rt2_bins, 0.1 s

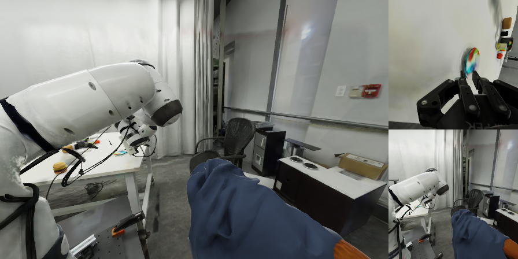R 635 -270 44, 71 37 -61, 55 26 80, 21. Camera -322 -164 413, 77 -58 -26, -60 -80 -2

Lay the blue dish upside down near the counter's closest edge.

0 128 128 128 129 128 127 194
